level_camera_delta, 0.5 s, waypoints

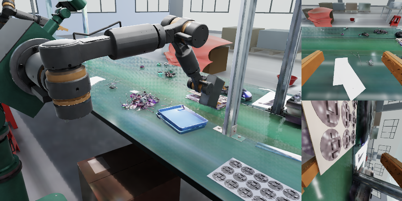R 357 410 1072, 66 44 61, 32 -90 30, 72. L -508 112 1381, 72 36 59, 64 -1 -77, 72. Camera 479, 0 38 93, 100 0 0

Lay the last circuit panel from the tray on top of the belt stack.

R480485485500500500501 L500500500500500500500
